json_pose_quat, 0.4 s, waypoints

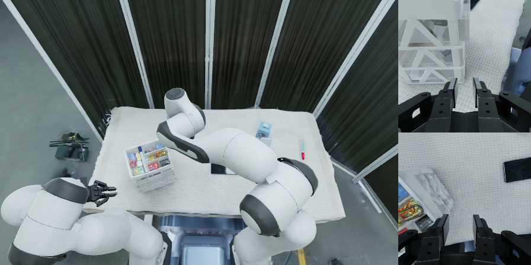R 402 91 330, 0 1 -100, -19 -98 -1, 30. L 218 435 152, 31 -76 -57, -92 -38 0, 20. Camera -161 -24 1243, 56 3 -83, 3 -100 -2
{"right": {"position": [0.402, 0.091, 0.330], "rotation": [0.007, -0.995, 0.096, -0.001], "gripper": 0.030}, "left": {"position": [0.218, 0.435, 0.152], "rotation": [0.259, 0.737, -0.491, 0.385], "gripper": 0.020}}

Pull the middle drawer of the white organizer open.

{"right": {"position": [0.438, 0.222, 0.332], "rotation": [-0.002, -0.983, -0.181, -0.001]}, "left": {"position": [0.216, 0.435, 0.152], "rotation": [0.261, 0.737, -0.494, 0.380]}}
